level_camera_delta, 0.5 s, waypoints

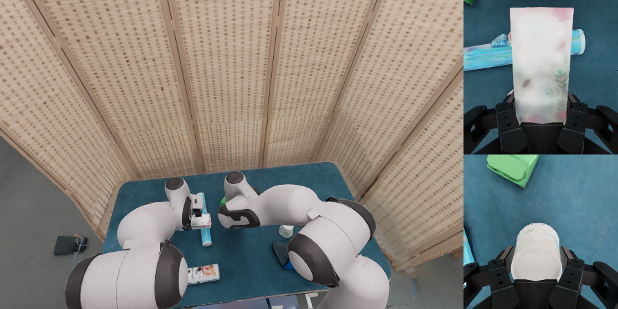R -7 1023 501, 0 100 0, 100 0 7, 57. L -232 1008 467, 0 100 0, 7 0 -100, 54. Camera 1141, -2 75 66, 100 3 0

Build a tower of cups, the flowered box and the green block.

R497503504500500501499 L500499502500500500500
